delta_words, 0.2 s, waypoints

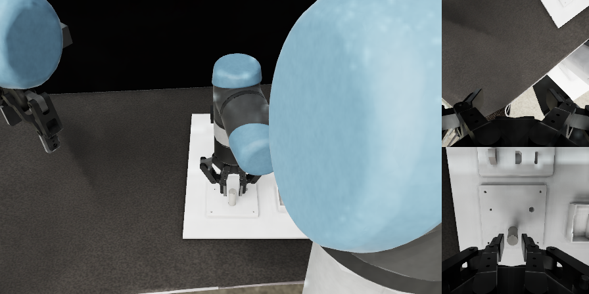R 24 647 510, 0 100 -1, 100 0 0, 25. L -279 406 424, -2 100 1, 80 2 -60, 85. Camera 717, 0 72 70, 100 0 0

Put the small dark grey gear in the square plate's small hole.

R left 1 up 12 away 1 open 9 L right 0
